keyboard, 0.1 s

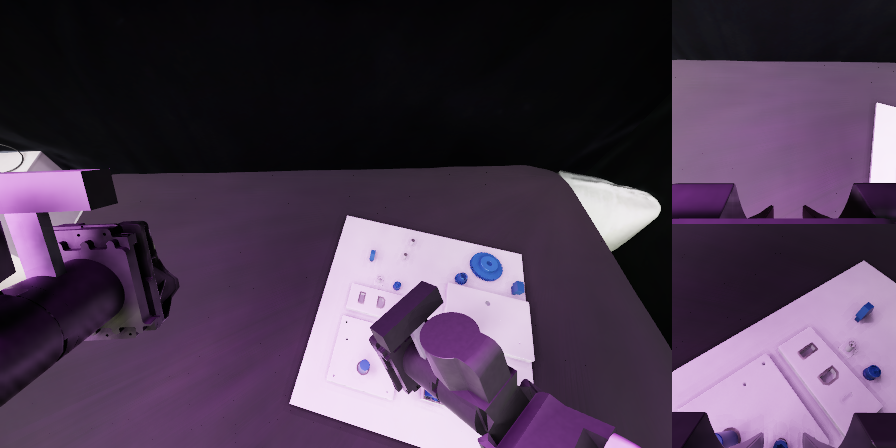R 87 505 83, -47 68 56, 78 1 63, 33. L -205 315 116, -4 67 74, 100 0 5, 25. Camera 547, 0 84 54, 100 0 0

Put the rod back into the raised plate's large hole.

R> x1 L> x1
